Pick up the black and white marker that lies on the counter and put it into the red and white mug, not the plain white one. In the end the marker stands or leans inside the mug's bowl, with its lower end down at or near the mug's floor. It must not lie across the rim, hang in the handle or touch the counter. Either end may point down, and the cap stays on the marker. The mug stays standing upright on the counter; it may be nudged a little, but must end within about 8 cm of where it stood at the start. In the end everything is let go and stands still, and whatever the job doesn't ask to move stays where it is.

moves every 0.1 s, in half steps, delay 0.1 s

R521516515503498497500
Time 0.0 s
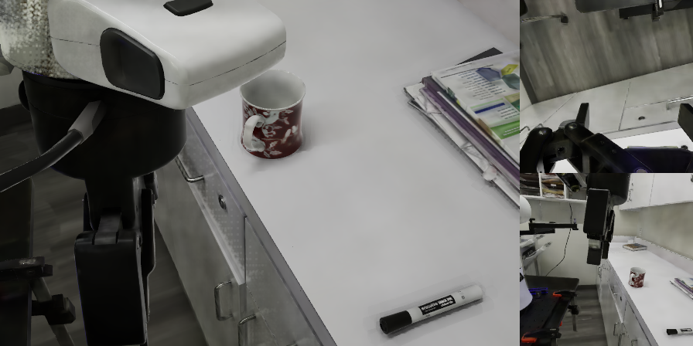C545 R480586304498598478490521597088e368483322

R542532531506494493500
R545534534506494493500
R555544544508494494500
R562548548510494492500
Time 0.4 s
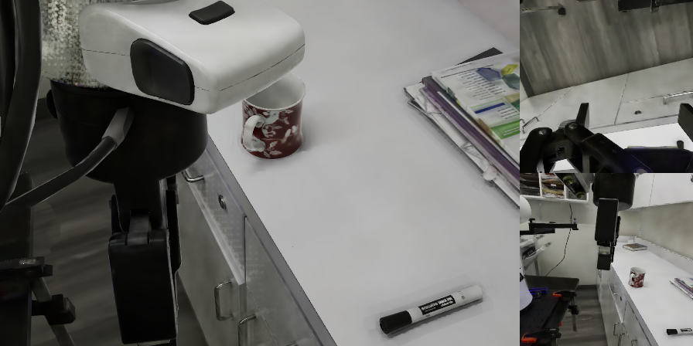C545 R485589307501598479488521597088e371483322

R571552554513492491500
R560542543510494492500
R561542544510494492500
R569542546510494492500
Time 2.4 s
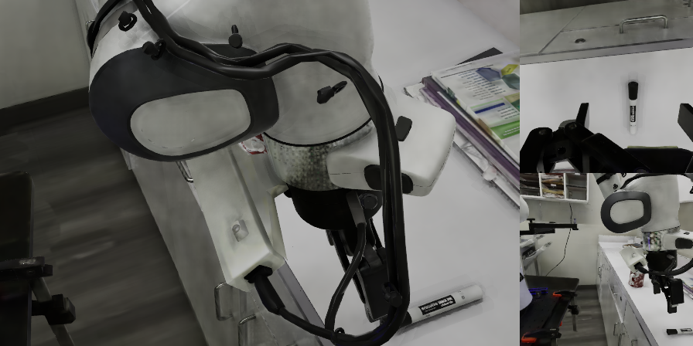C545 R524624338523597502471505596088e422487328

R575552539509490490500
R569548531509492490500
R562544525506494491500
R553538519506494491500
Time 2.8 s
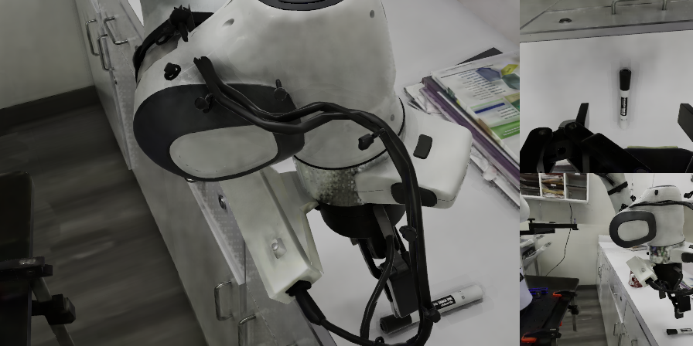C545 R532632344527596507467502594088e433493329

R548530516506494493500
R542524514506496493500
R538518511504496493500
R535514510504496493500
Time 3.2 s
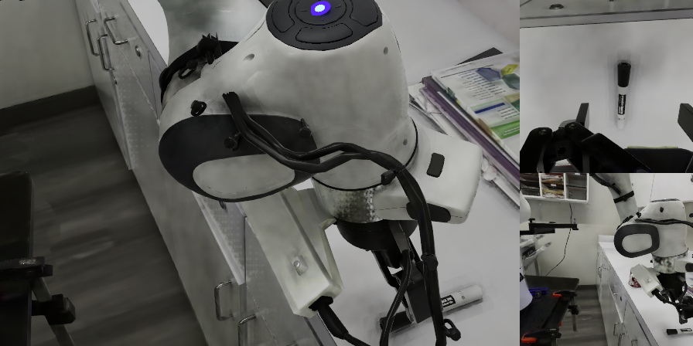C545 R536637346529595510465501594088e438496328

R531512509503496495500
R529510509503498495500
R529510507503498495500
R527508507503498495500
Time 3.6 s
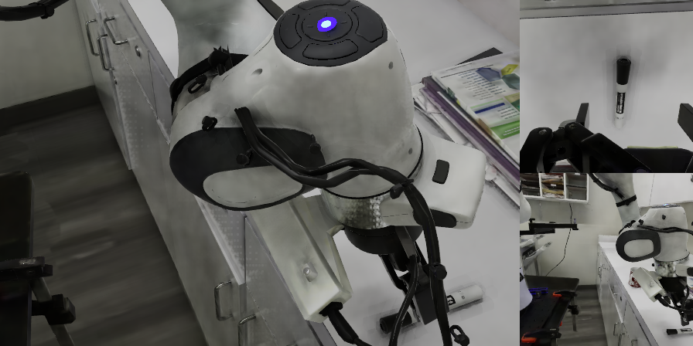C545 R538639348530595511464501593088e441498328

R524504504
R520500503
R518498500
R516496500
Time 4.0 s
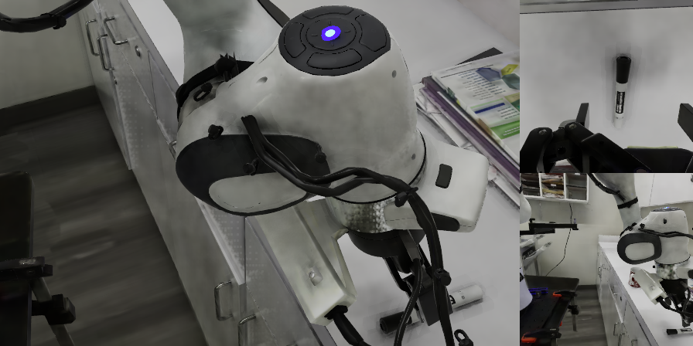C545 R539640349531595512464500593088e443500327

R513496499
R508498500
R504500501
hold
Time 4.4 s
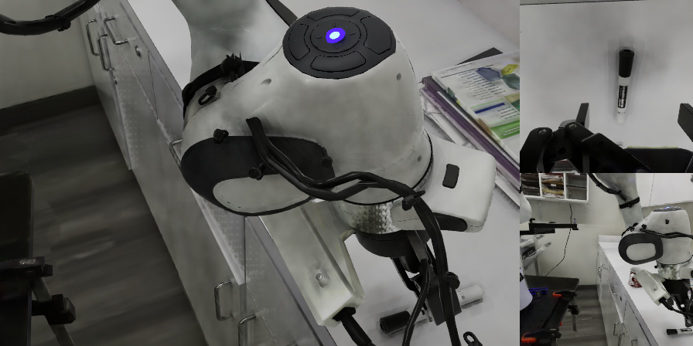C545 R541639348532594512463500593088e443500327

hold
hold
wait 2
R497524497500500500460
R495544497500500500460
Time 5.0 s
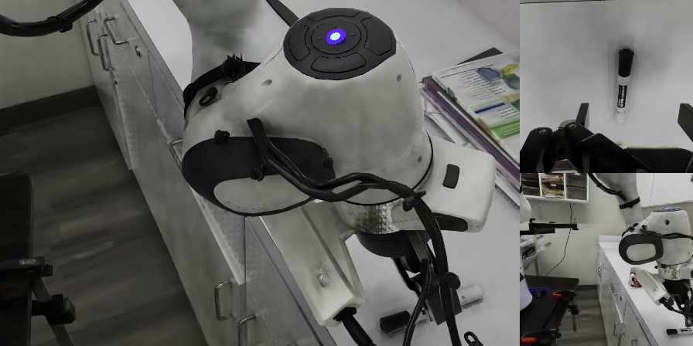C545 R541640349532594512463500593087e444501327

R493558496500500500460
R495560495500500500470
R499546498500500500480
R502536499500500500490
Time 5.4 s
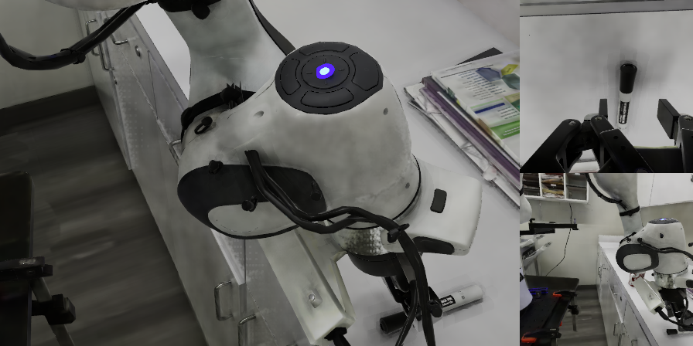C545 R540647348532594512464500593049e447504327

R504526499
R504522501
R502520499
R502520499
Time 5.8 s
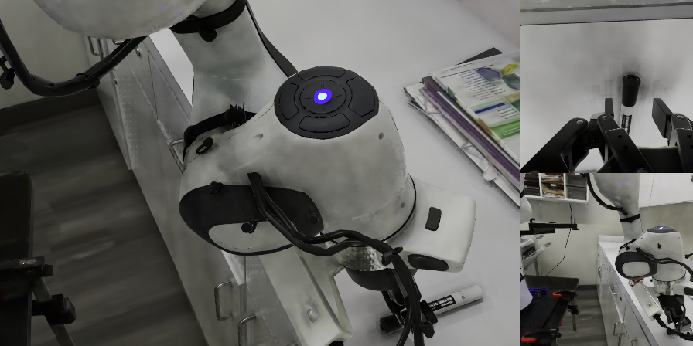C545 R540652348532594512464500593044e450507326

R502520499
R502520500
R502514500
R502508500
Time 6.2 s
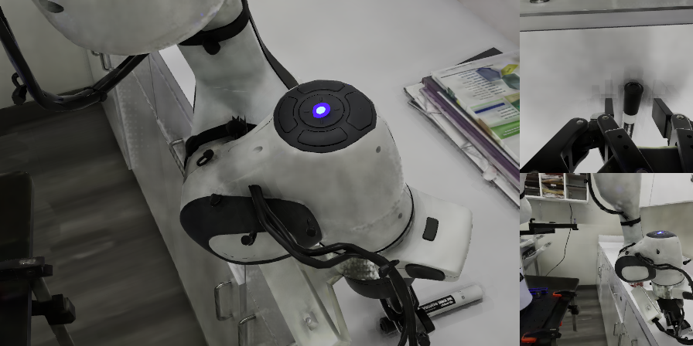C545 R539654348532594512464500593044e452509326

R502504500
hold
hold
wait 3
R500500500500498500460
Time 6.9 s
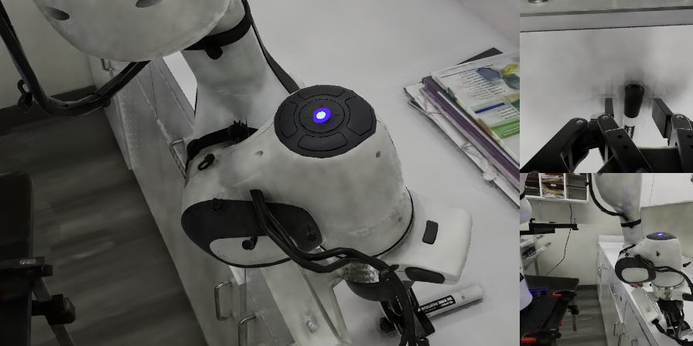C545 R540655348532594512464500593044e453510326

R500500500500500500460
R500500500500500500460
R500500500500500500470
R500500500500500500480
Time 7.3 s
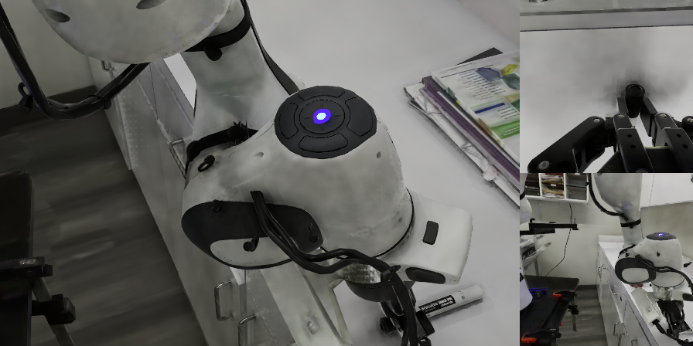C545 R540655348532594512463500593018e453510326

R500500500500500500483
R500500500500502500483
R500500500500502500483
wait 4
R498474501499496504490
R497446503496490507490
R491418510492476517490
R485394513488466526490
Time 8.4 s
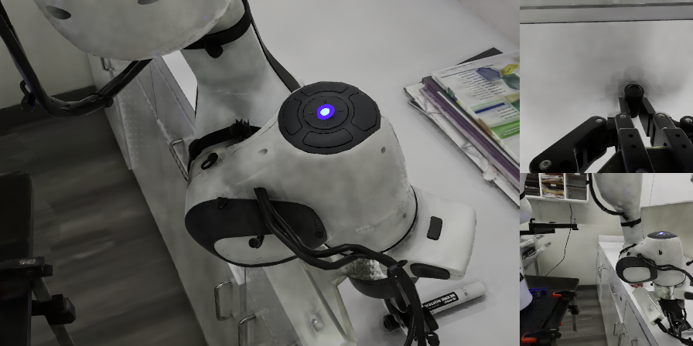C545 R541653348531594513461500592017e452508326

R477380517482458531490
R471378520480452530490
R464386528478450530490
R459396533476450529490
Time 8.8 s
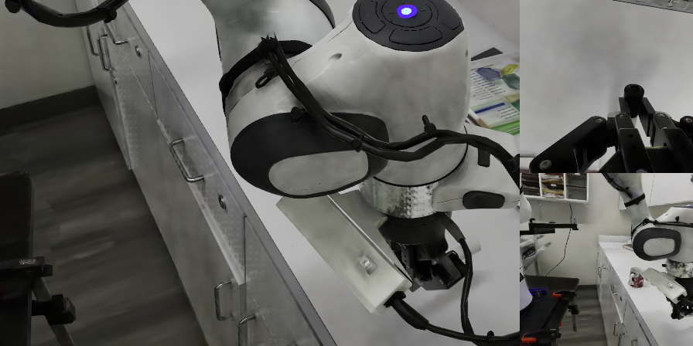C545 R540639352517598511444500583013e444501327

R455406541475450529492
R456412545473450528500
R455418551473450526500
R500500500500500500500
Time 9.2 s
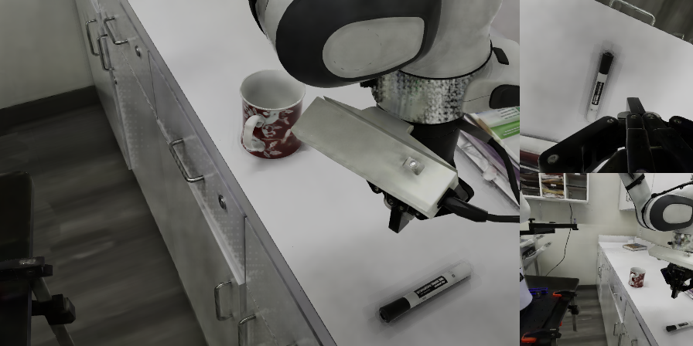C545 R536626360503600501426501568000e438496330

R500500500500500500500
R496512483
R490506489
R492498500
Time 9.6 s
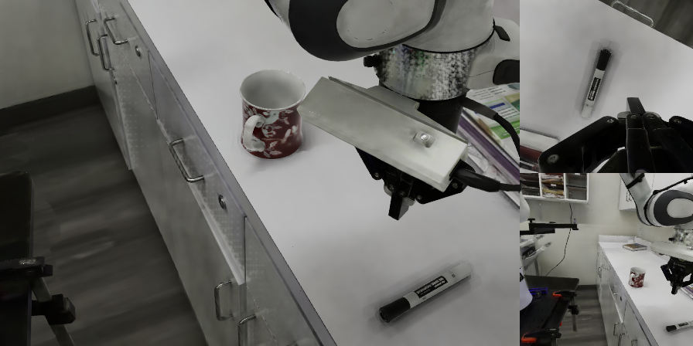C545 R536625361502600499425502566000e438496332

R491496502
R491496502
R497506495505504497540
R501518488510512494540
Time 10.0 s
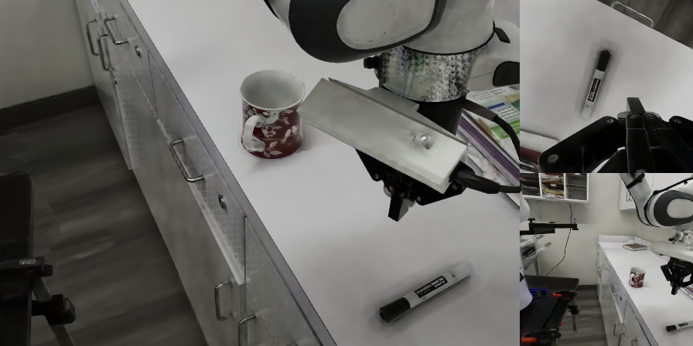C545 R536625361502600499425502566003e439497331

R505534479515522487540
R507546471518528486540
R502538476513524489540
R499536479513522491540
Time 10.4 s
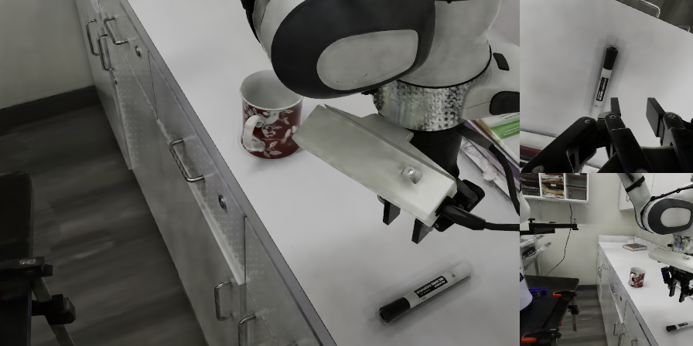C545 R539630357509599505432503573042e440497330

R501530486513522491540
R501526488513522491536
R498522489512518493526
R498520491510516492517
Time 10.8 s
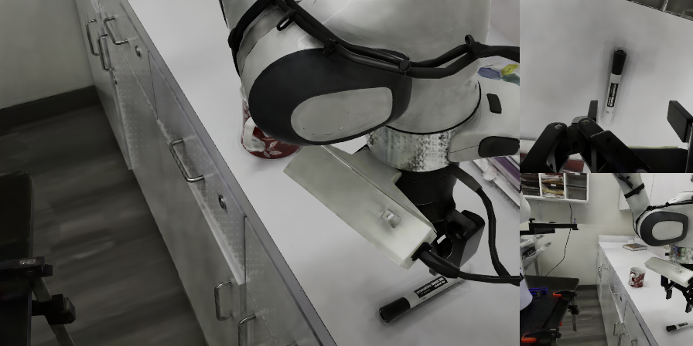C545 R540634355514599509438502579076e441498329

R497518495510514494507
R497518497510514494500
R496518499510514494500
R497518497510514494500
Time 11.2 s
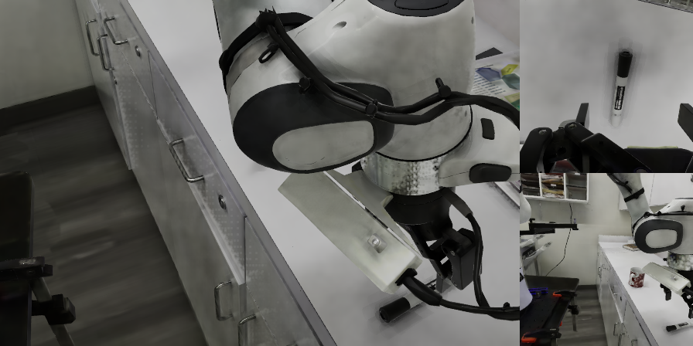C545 R541637353519597511444502583088e443500328

R494514499509510496500
R494508501506508499500
R493502502504506499500
R495500505
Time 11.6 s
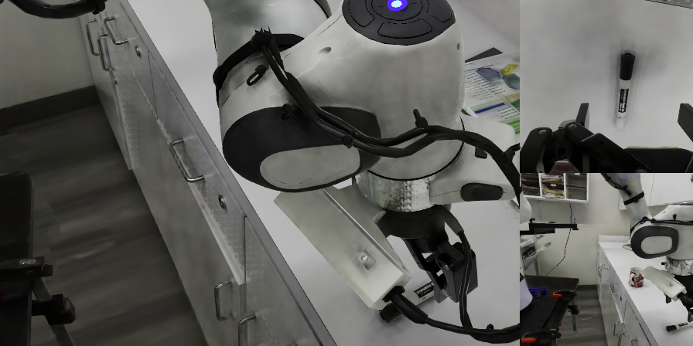C545 R541639352521597513446501584088e444500327

R493500504
R492500506
R493500504
R494498501
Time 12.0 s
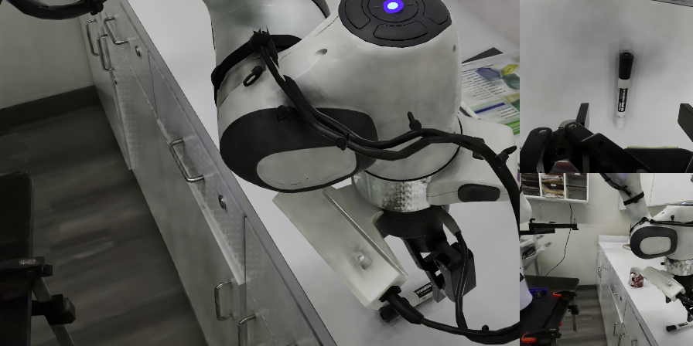C545 R541639353522597513447500585088e444500327

R496498499
R497496497
R499496498
R498496500
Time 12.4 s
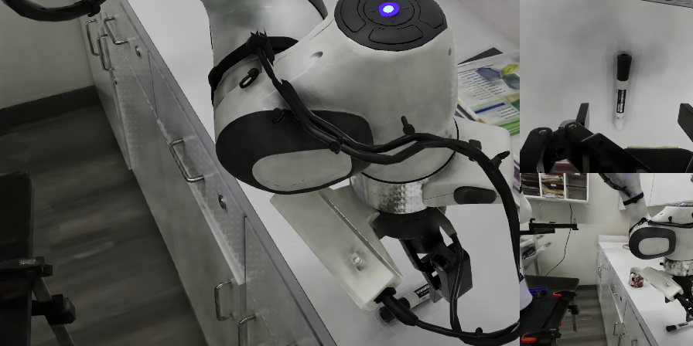C545 R540639353522597514448499585088e444500327

R498496500
R498496500
R498496500
R498496500
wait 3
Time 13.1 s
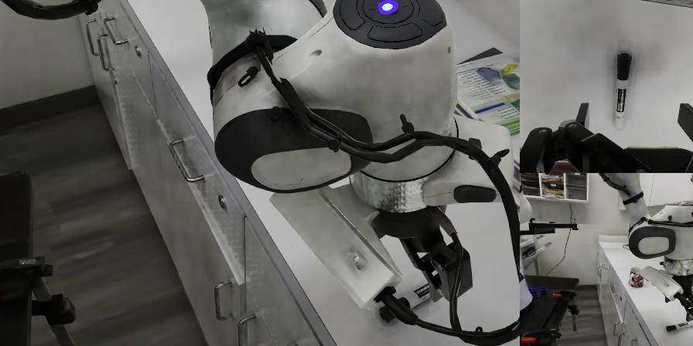C545 R540639353522597514448500585088e443500327

hold
hold
R500528498500500502460
R499550498500500502460
R501566496500500500460
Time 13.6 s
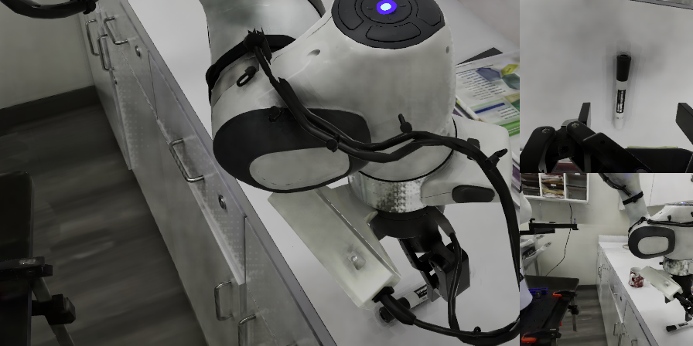C545 R539639353521597514448499585080e444500327

R505572495500500500470
R509564496498500500480
R514556495499500498491
R517546496
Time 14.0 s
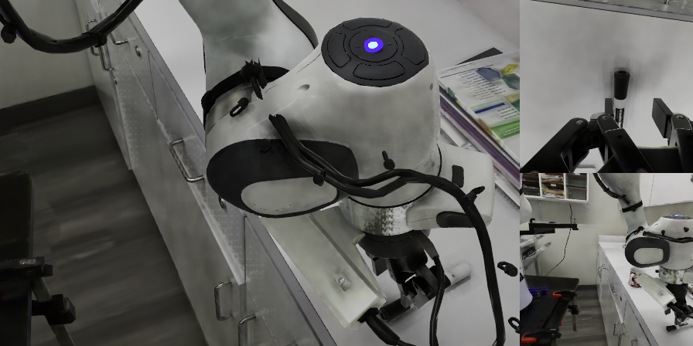C545 R538647353521597514449499586044e447503327

R519540496
R519538496
R519538496
R521538497
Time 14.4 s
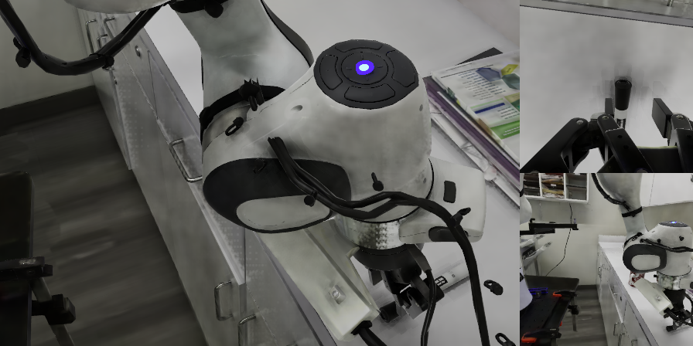C545 R537650352521597514449499586044e449505326

R521538497
R523534497
R523528497
R523524497
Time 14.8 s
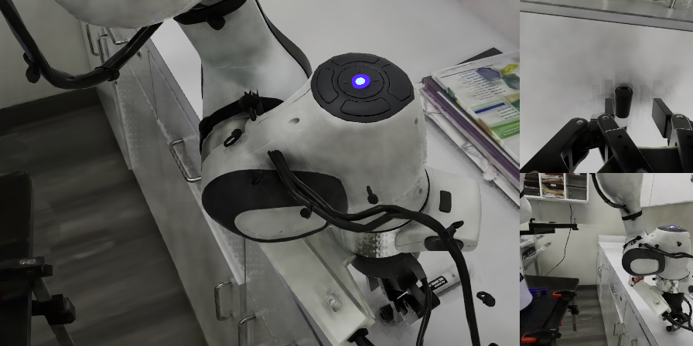C545 R537653352521597514450498586044e450507326

R523520497
R523520497
R519518498
R515514499
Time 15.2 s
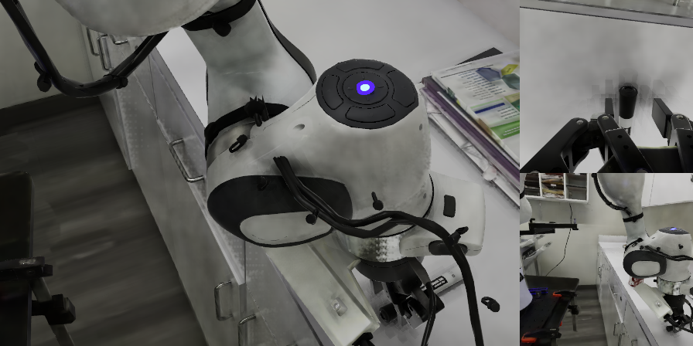C545 R538654352522597514450499586044e452508326

R508508500
hold
hold
R498496500
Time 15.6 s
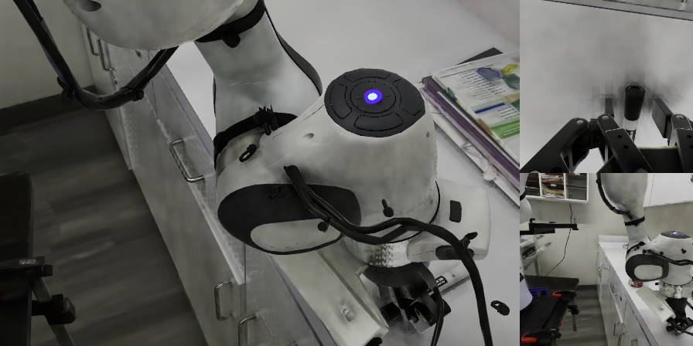C545 R540656352522597513449500586044e453510327

R496496499
R496496499
R496496499
R496496499
R496496499
R496496499
R496496499
R496494499500500502460
R496494499500500502460
R496494499500500502460
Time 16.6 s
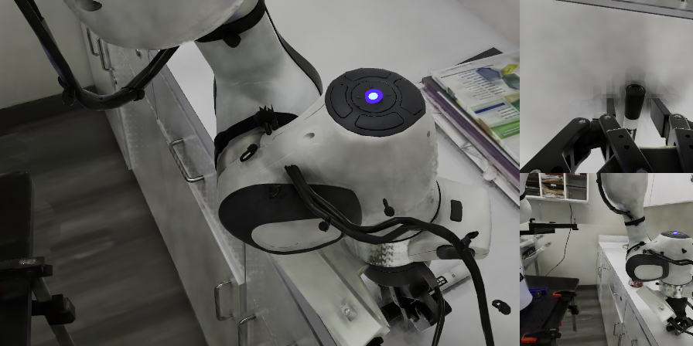C545 R540656352522597513449500586036e453510327

R494494499500500502470
R494496499500500502480
R492498500500500502483
R491472502499494506483
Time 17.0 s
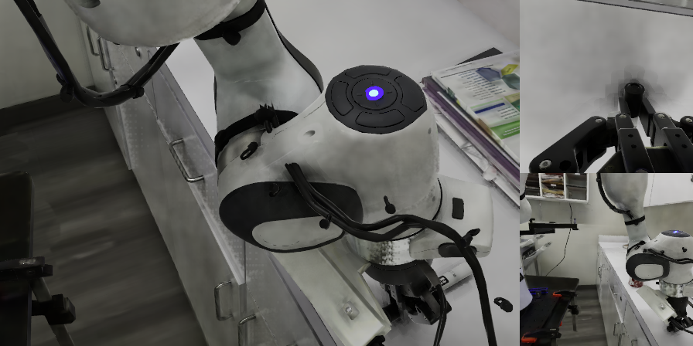C545 R541655352523597513449500586017e453510327

R491446502496488509483
R490420506490476516490
R491402510487466520490
R493396519482460522490
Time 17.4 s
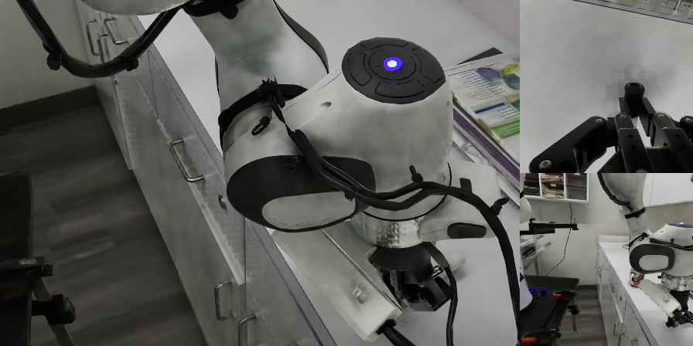C545 R539649352516598512442500582017e449506327

R494398525480456522490
R492408533478456522490
R491416539476456521490
R491424547475454519490
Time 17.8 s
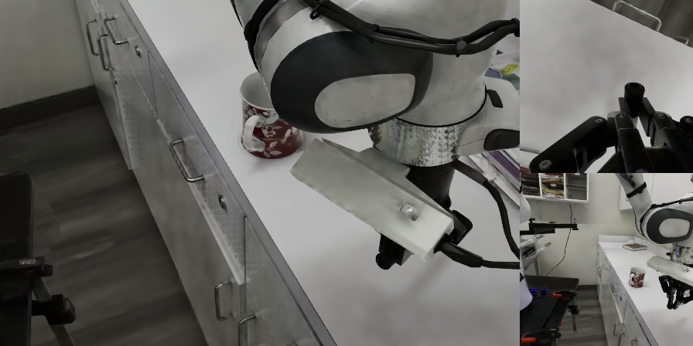C545 R535633356502600503426500567017e442499330

R490430551475454519490
R488436559473454516490
R489438563473454516490
R487444569472454514490
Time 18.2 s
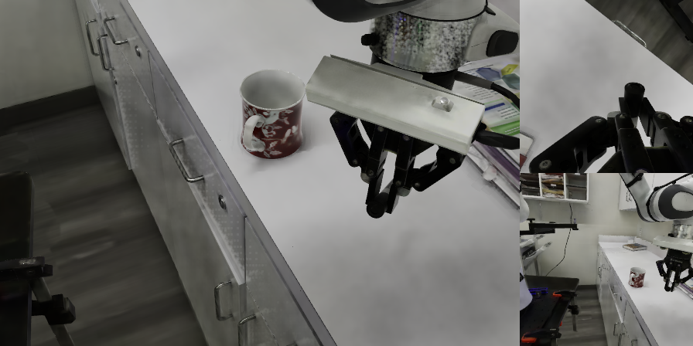C545 R531622363494599488412500547017e438497335

R486448575472454512490
R483454578472454512490
R482460582473454510490
R484466585471454508490
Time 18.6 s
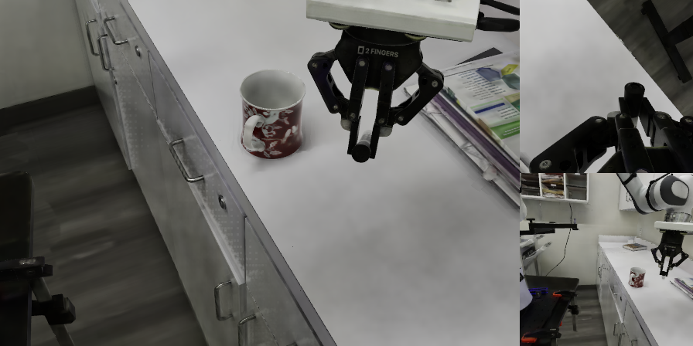C545 R525611374493595468403501522017e436496341

R483474588471456508490
R484482593470456505490
R485490595470454503490
R485496597471454501490
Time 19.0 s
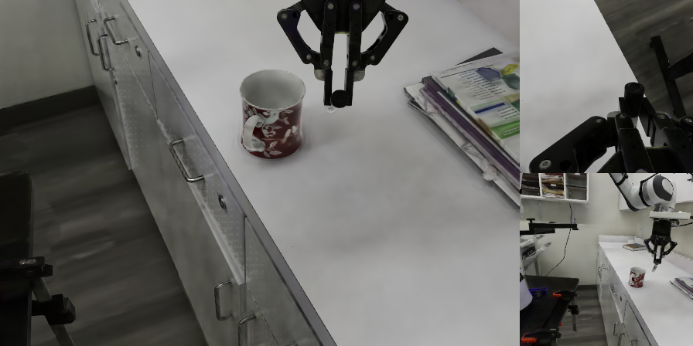C545 R520605384500589453400501502017e434497348

R484502599471454501490
R482504601471456499490
R482508599471458499490
R492512576480470499490
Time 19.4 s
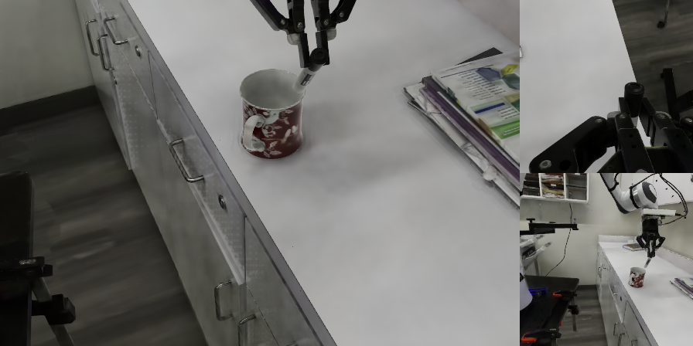C545 R514602398517578440403502475017e432499356

R495516571484472500490
R499518564486476499490
R498518561486476499490
R497520557487480501490
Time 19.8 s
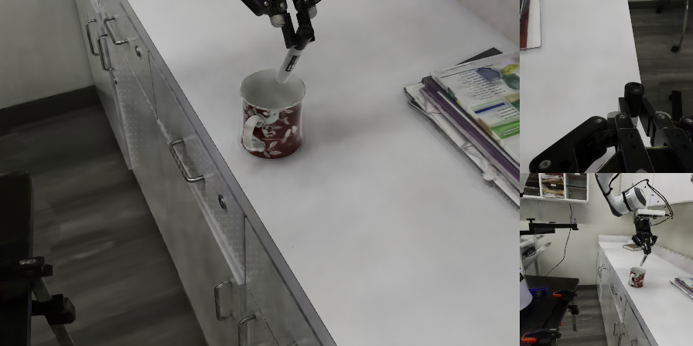C545 R512602405527572436407502463017e430501361

R496520552489482502490
R499520547492486500490
R502522544494488501490
R500522541496490501490
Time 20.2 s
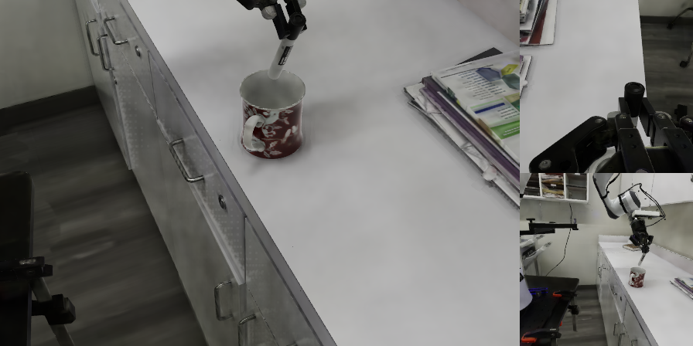C545 R510602410534567434411501455017e429502364

R500522541495490503490
R499522539495490503490
R498522541495490503490
R500522535497492503490
